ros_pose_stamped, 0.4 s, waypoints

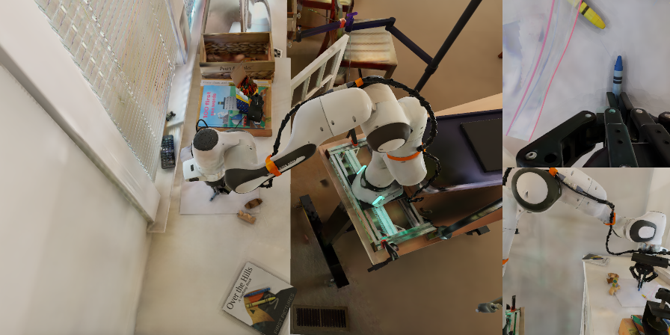R 643 -80 15, 0 0 -100, -62 78 0, 7. Camera 657 392 1080, -13 -44 -89, -96 29 0
pose: {position: {x: 0.6427, y: -0.0804, z: 0.0147}, orientation: {x: 0.330, y: -0.944, z: 0.001, w: 0.002}}
gripper: {position: 0.0070}

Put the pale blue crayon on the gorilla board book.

pose: {position: {x: 0.6411, y: -0.0730, z: 0.0472}, orientation: {x: 0.325, y: -0.946, z: 0.002, w: 0.001}}
gripper: {position: 0.0000}
